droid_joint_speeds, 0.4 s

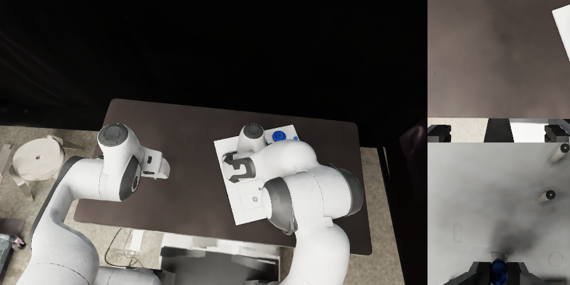R joints 9 32 6 -126 -8 158 47, 523 -100 33, 0 0 -100, 33 -94 0, 12. L joints -1 -38 1 -159 0 121 46, 332 253 310, 1 0 -100, -1 -100 0, 78. Camera 40 1 1189, 44 3 -90, 10 -100 1

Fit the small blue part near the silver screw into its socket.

[0.00, 0.00, 0.00, 0.00, 0.00, 0.00, 0.00, 0.39, 0.00, 0.00, 0.00, 0.00, 0.00, 0.00, 0.00, 0.00]
